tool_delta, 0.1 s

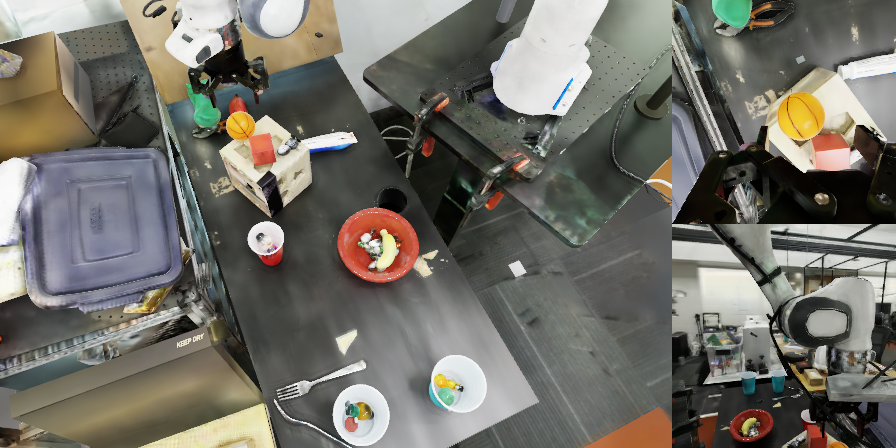R -205 708 650, -1 100 1, 99 1 11, 82. Camera 945, 0 89 46, 100 0 0

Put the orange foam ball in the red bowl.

R495495506499498500499
